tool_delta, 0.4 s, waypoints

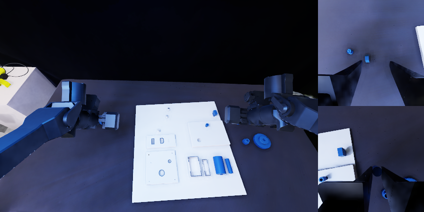R 327 477 251, 5 91 40, 99 0 -13, 13. L -241 485 253, 0 89 46, 100 3 -6, 52. Camera 548, -1 84 55, 100 1 0

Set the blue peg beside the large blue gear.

R512588524491500520487 L500500500500500500499
